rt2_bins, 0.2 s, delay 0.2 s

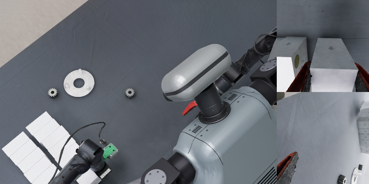R 156 -96 102, 6 80 -60, 32 55 77, 91. L 235 319 102, 0 0 -100, -100 -5 0, 46. Camera -81 399 1390, 32 -28 -90, -66 -75 0

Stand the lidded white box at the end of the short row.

0 128 128 128 128 128 128 0 131 130 120 131 128 128 255
